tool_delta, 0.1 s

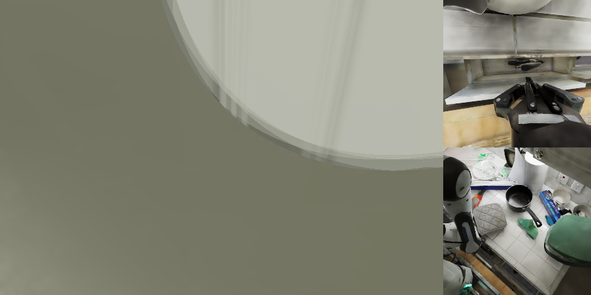R -692 1037 1563, -8 98 21, 40 -16 90, 0. Camera 964, 0 54 84, 100 0 0

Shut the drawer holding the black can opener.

R496502495500499499500
